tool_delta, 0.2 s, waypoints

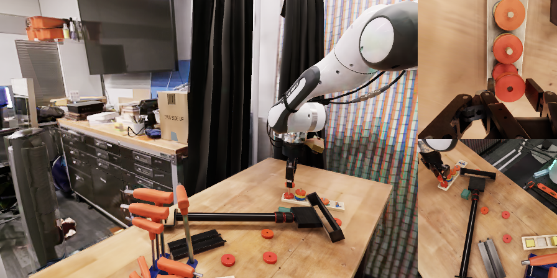R 302 403 865, 0 100 0, -40 0 -92, 35. Camera 475, -1 25 97, 100 2 0

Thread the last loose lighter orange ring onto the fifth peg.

R500501514499500501465
